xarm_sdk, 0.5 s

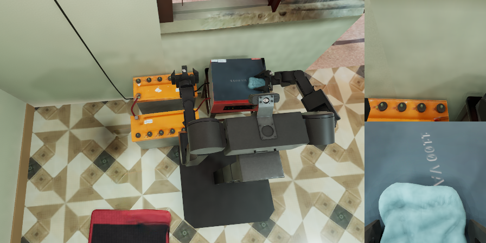R 404 -197 632, 18 82 -54, 98 -21 1, 79. L 448 233 759, 94 1 -35, 2 -100 3, 99. Camera -165 293 1837, 29 -2 -96, -8 -100 0
right.set_servo_cartesian([404.4, -196.8, 632.3, 179.2, -57.2, 78.3])
right.set_gripper_position(669)
left.set_servo_cartesian([448.0, 233.0, 759.3, 174.7, -69.5, 6.3])
left.set_gripper_position(840)

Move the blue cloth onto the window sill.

right.set_servo_cartesian([403.2, -193.9, 632.8, 179.3, -57.5, 78.4])
right.set_gripper_position(581)
